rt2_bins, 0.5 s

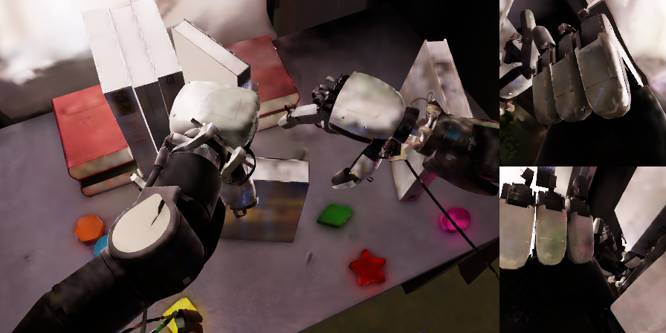R 438 -192 174, 2 77 -63, -81 -35 -46, 98, tips 32 135 72, 36 9 81, 25 77 8, 41 75 -4, 54 73 -18. L 423 -68 252, -17 -58 -80, 88 -46 15, 76, tips 33 -121 80, 33 -19 84, 24 -73 13, 39 -71 1, 54 -71 -12. Camera 176 39 738, 43 -20 -88, -42 -91 0

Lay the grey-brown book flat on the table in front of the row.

0 128 128 128 128 128 128 0 128 128 128 128 128 128 128 128 128 128 128 128 128 128 128 128 128 115 129 128 128 166 130 140 127 130 117 126 128 128 128 128 128 128 128 128 128
